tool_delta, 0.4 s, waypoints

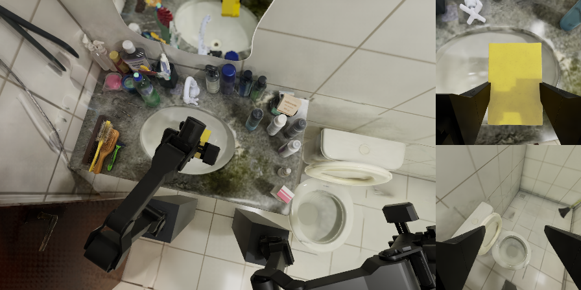R 511 647 -105, 73 66 19, 26 -1 -96, 86. L -78 817 170, 15 92 36, 93 -1 -37, 60. Camera 927, 0 98 20, 100 0 0

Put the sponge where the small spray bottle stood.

R500500500 L484389491518499458497
